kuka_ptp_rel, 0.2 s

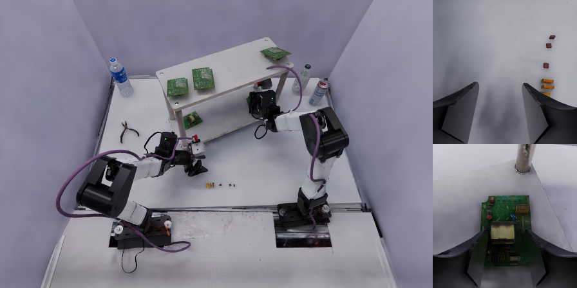R joints 15 109 55 29 12 5, 492 -202 88, 92 3 -40, 4 -100 1, 45. L joints -28 85 27 16 51 33, 219 62 67, 8 -91 -42, -100 -9 2, 53. Camera -204 70 941, 50 -7 -86, -10 -99 1

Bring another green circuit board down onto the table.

R: PTP_REL {A1 -0.10, A2 0.01, A3 -0.04, A4 -0.04, A5 -0.15, A6 0.10}
R: GRIP(45.7)
L: PTP_REL {A1 0.00, A2 0.00, A3 0.00, A4 -0.12, A5 0.00, A6 0.00}
L: GRIP(53.5)
